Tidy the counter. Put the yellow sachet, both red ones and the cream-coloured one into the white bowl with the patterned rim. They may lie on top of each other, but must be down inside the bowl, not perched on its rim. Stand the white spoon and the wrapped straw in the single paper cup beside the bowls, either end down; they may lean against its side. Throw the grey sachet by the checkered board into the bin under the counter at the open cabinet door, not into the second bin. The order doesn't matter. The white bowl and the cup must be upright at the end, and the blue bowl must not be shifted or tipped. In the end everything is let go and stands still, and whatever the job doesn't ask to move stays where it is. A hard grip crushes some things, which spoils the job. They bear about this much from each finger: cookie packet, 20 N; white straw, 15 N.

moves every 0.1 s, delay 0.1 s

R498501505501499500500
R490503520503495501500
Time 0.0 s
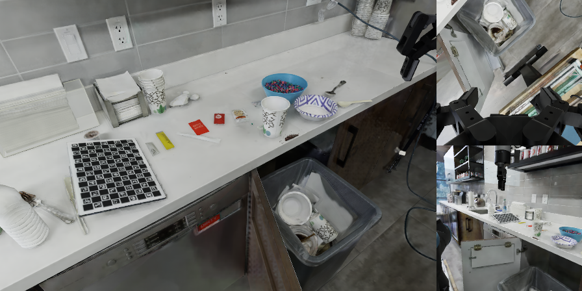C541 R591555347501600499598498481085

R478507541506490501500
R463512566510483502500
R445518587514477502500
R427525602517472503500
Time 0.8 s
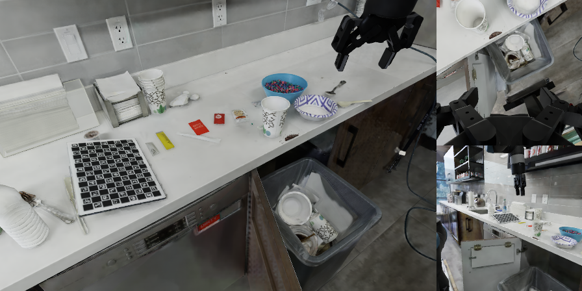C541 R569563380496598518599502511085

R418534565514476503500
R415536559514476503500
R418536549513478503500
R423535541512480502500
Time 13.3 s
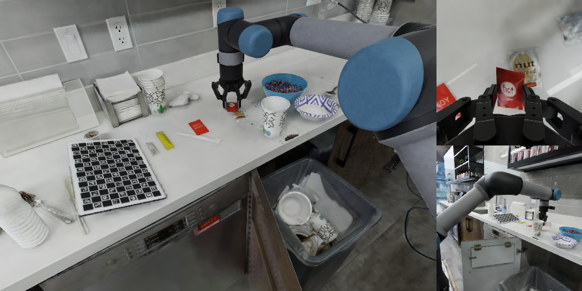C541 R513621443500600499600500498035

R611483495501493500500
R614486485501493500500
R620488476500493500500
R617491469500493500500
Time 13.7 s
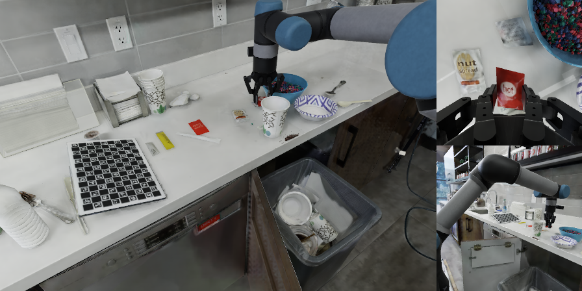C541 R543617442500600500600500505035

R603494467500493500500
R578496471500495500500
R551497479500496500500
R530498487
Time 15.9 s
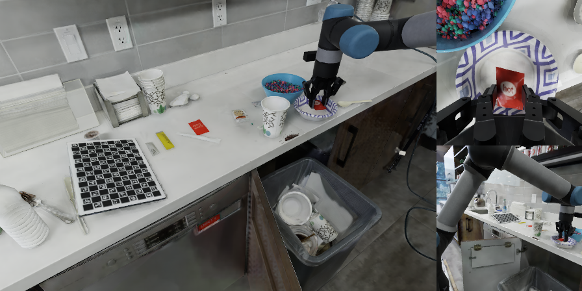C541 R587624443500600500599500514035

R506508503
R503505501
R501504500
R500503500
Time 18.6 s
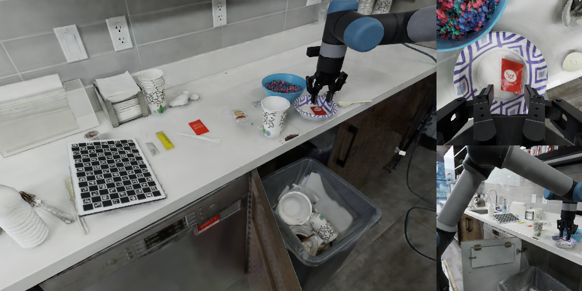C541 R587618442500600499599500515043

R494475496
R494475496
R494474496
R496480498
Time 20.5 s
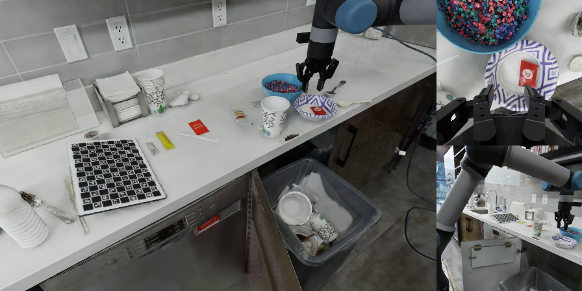C541 R574608444500600500598500518043

R374513509499489500500
R355518498499488500500
R380517495499490500500
R362521483499488500500
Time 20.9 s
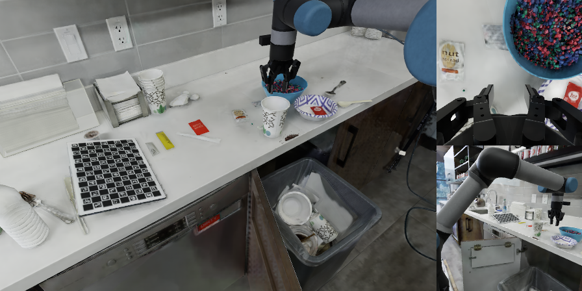C541 R545610447500600500596500527043

R397518484499491500500
R381522472499490500500
R372525461499489500500
R397522465499491500500
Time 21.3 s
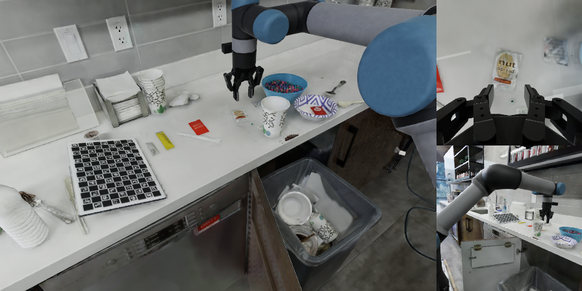C541 R516613444500600500594500535043

R395524458499491500500
R407523457499492500500
R424521462499494500500
R446517471499496500500
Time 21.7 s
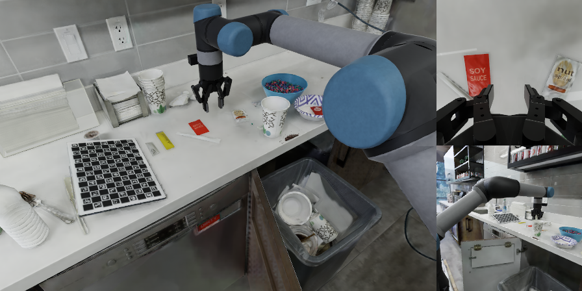C541 R491617435500600500591500542043

R467513481
R483510489
R492508494
R496507497
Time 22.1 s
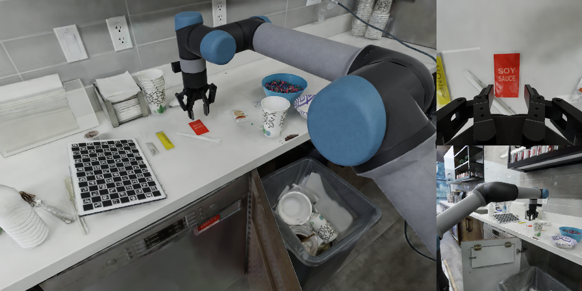C541 R480620429500600500590500544043

R498506498
R500504499
R501502500
hold
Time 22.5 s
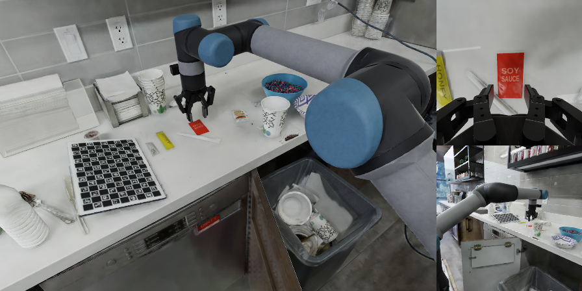C541 R479621428500600500590500544043

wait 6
R500498501
R500498501
R500498500
R499503503501500500511
R497509505501500500511
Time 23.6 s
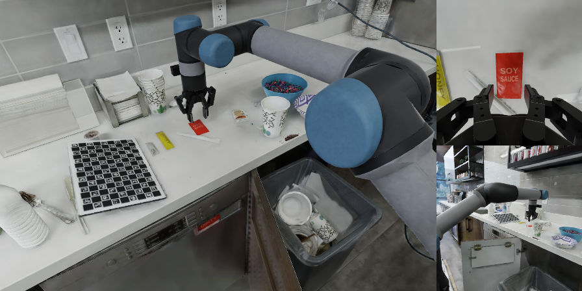C541 R480622429500600499590500544043

R496514507501500500511
R496519509500500500511
R496521509
R497522507
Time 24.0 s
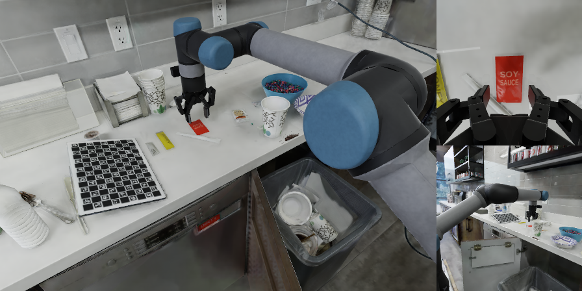C541 R479624430500600500590500544054

R497522505
R498518503
R498516502
R499514501
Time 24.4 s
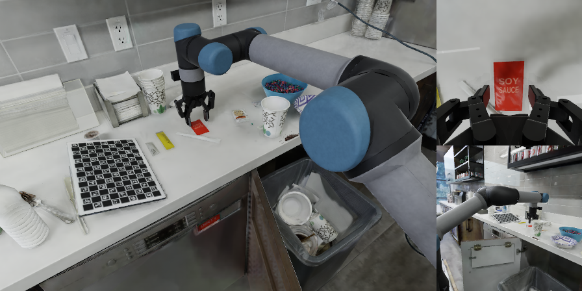C541 R479627431500600500590500544054

R499513500
R500512500
R500511500
R500509500
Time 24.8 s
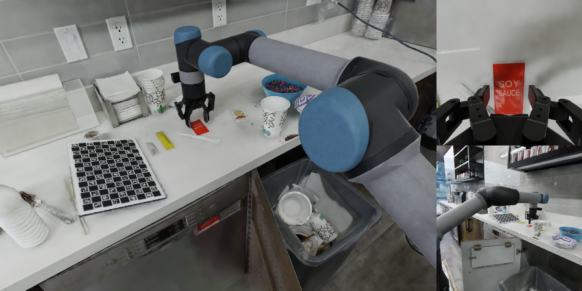C541 R479629432500600500590500544054

R500508500
R500508499
R500507499
R500507499
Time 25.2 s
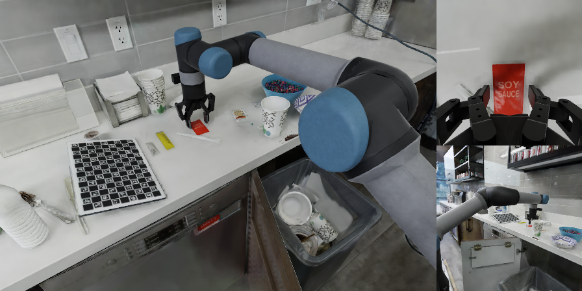C541 R479630432500600500590500544054

R499505500500500500490
R499503500500500500490
R499501500500500500490
hold
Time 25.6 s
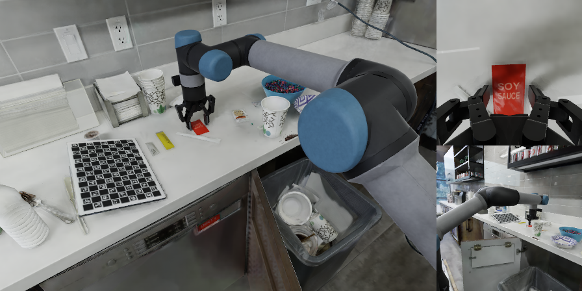C541 R479632432500600500590500544050

R501497498
R502495497
R501495497
R501495498
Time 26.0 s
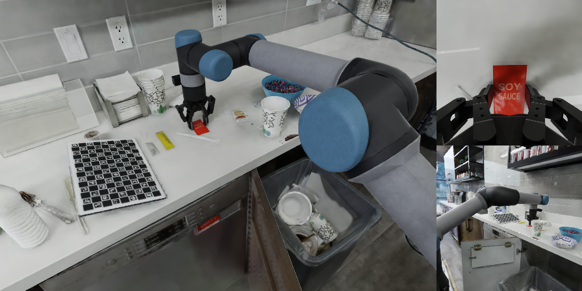C541 R479632432500600500590500544044

R501493498
R501492498
R501486498
R501480499
R500474499
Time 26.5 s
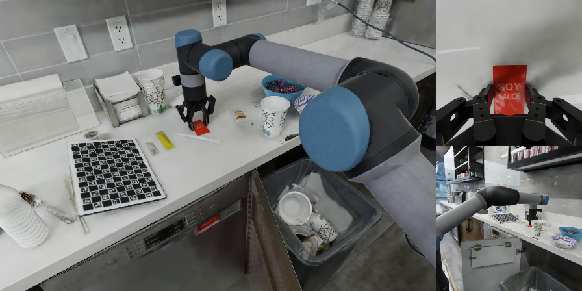C541 R479631431500600499590500544044

R500469500
R499470500
R499475501
R499480501
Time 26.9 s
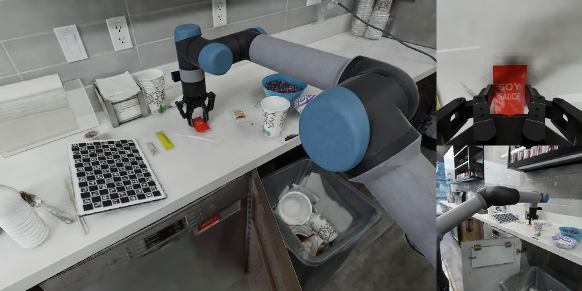C541 R479627431500600499590500544044

R500485500
R500489500
R500491500
R500492500
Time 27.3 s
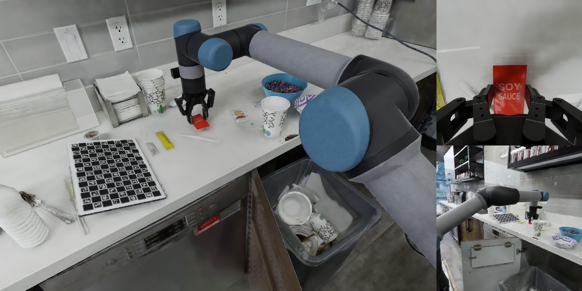C541 R479625431500600499590500544044

R500493500
R500495500
R500497500
hold
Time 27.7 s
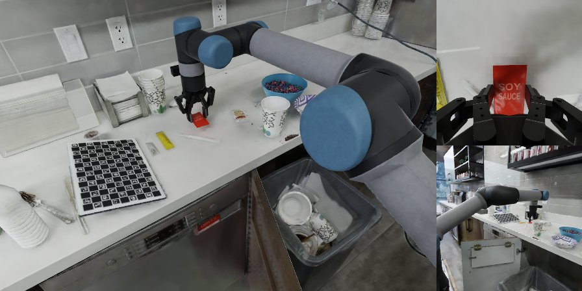C541 R479623431500600500590500544044

hold
R500502500
R500502500
R500502500
R500502500
R500502500
R500502500
R500502500
R506501504
R523496513500502500500
R550489525500505500500
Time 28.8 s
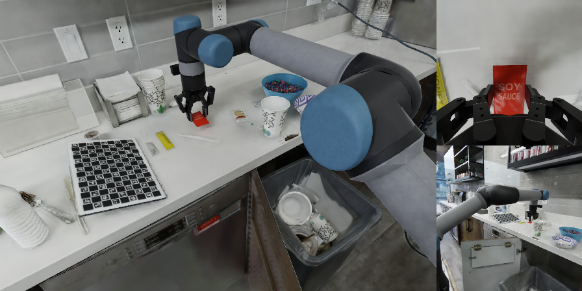C541 R480623431500600500590500544044

R582479536500508500500
R615471542500511500500
R598475534500509500500
R618473531500511500500
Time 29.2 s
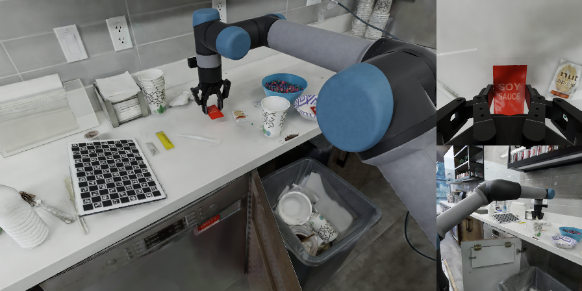C541 R500618440500600499592500538044

R634472524500512500500
R610478517501510500500
R626477509501512500500
R633479499501512500500
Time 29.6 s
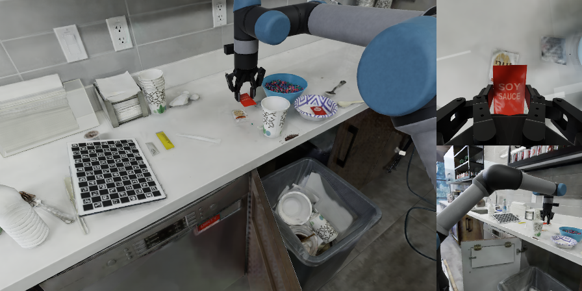C541 R524613445500600499595500531044

R607484496500510500500
R611486488500511500500
R606488481500510500500
R598491478500510500500
